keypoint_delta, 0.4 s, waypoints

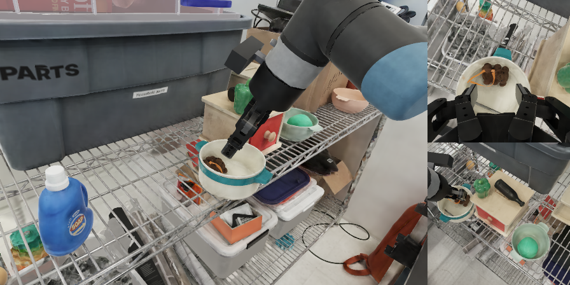R 64 250 434, -34 91 22, 39 -8 92, 54. Camera 346, 5 51 86, 100 -9 0

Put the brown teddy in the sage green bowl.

R481559511497500497501500505
